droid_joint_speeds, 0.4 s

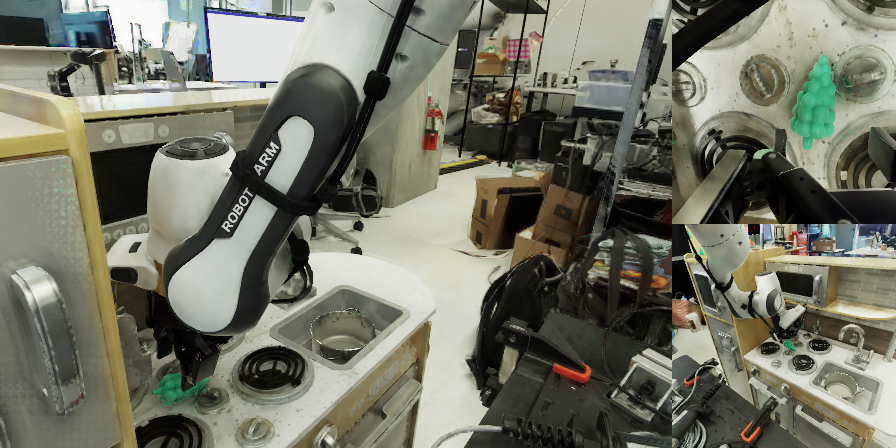R joints 10 64 0 -86 -16 165 -63, 722 144 70, 27 -1 -96, -96 3 -27, 60. Camera 233 397 496, 59 -72 -36, -76 -65 4

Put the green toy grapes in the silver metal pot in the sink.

[-0.01, 0.15, 0.01, 0.17, 0.00, -0.02, -0.02, 0.28]
